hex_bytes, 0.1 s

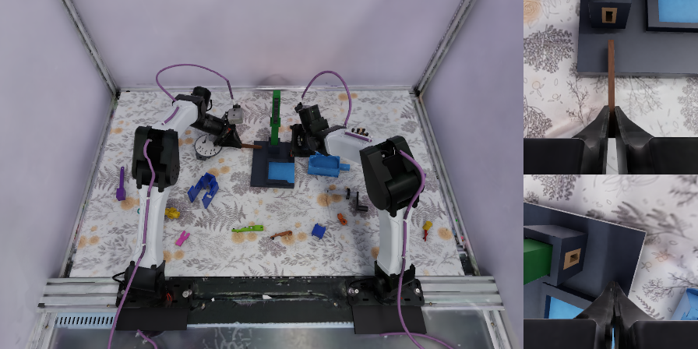R 96 924 637, -34 77 53, 94 30 17, 0. L -77 913 664, 86 51 -6, -5 -3 -100, 6. Camera 958, 0 86 51, 100 0 0

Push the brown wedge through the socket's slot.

8008088007F87FD7FFFFF8028007FB800800800FFF
